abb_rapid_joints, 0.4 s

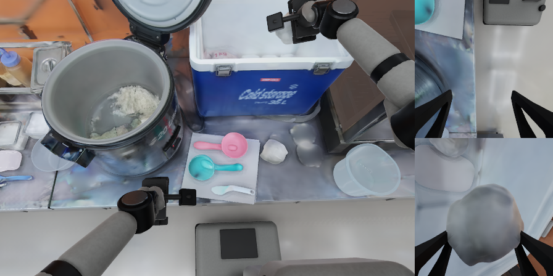R joints -76 6 -55 -38 -21 13 -55, 702 -123 348, 51 -3 -86, 85 15 50, 74. L joints -85 93 -115 -126 -4 23 -44, 202 311 181, 0 1 -100, -100 0 0, 78. Camera 94 183 900, 40 -2 -92, -4 -100 1
T_ROB_R: MoveAbsJ [-75.7,6.4,-54.9,-37.7,-21.4,12.9,-55.5], vmax, fine, tool0;
T_ROB_R: g_MoveTo 74.3;
T_ROB_L: MoveAbsJ [-85.3,93.4,-115.0,-126.3,-4.4,22.8,-44.1], vmax, fine, tool0;
T_ROB_L: g_MoveTo 78.5;

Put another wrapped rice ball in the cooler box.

T_ROB_R: MoveAbsJ [-75.1,4.5,-53.3,-35.3,-23.1,11.7,-54.6], vmax, fine, tool0;
T_ROB_R: g_MoveTo 72.3;
T_ROB_L: g_MoveTo 79.8;
